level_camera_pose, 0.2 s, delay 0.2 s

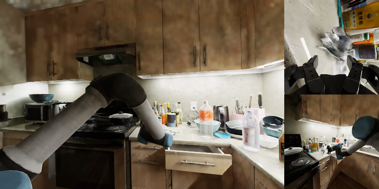R 98 296 983, 22 50 83, 37 -84 41, 61. Camera 368, 0 0 100, 100 2 0
R525574496522550583537416541061

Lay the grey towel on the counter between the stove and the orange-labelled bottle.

R520556477523550584536416540061
